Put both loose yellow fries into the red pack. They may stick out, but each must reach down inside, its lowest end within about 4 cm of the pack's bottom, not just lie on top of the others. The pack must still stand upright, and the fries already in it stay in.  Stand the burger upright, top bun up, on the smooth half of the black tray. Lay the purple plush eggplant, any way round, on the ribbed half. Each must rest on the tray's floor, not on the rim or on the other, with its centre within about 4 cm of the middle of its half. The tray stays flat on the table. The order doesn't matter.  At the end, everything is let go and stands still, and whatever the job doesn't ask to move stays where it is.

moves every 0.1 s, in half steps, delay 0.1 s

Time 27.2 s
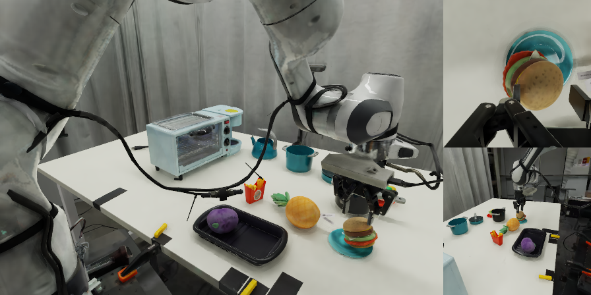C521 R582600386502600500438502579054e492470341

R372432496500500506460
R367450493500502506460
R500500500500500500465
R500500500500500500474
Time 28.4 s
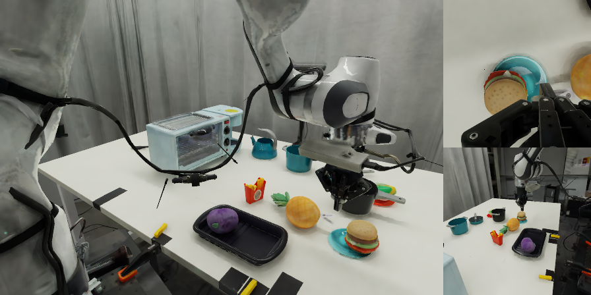C521 R570593385501600498438502579000e483460339

R497496503
R496498501
R494500502
R496500501
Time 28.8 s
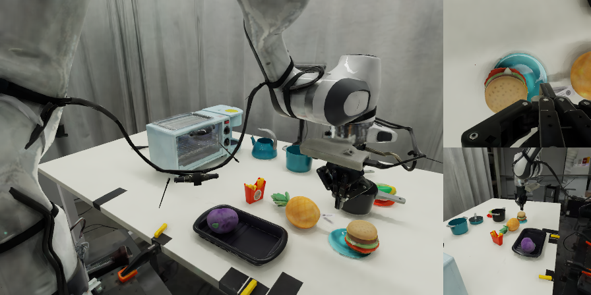C521 R570593386501600498438502579000e483460339

hold
hold
hold
hold
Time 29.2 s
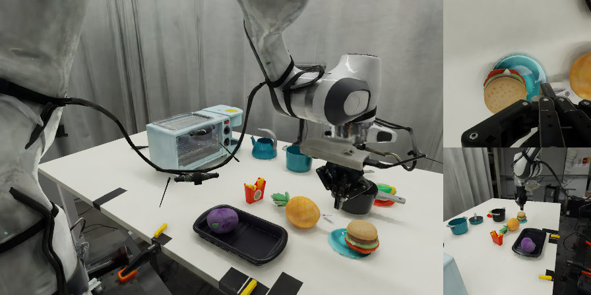C521 R570593386501600498438502578000e483460339

hold
R500494500
R500488500
R502474499500500500540
R501460498500500500540
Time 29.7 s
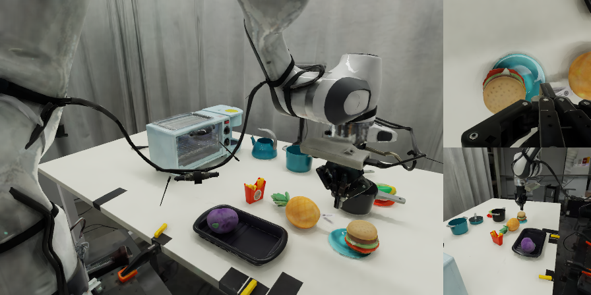C521 R570592386500600498438501578002e483460339

R511456495500500500540
R518456491502500499540
R537482485502500499540
R548504480502500499540
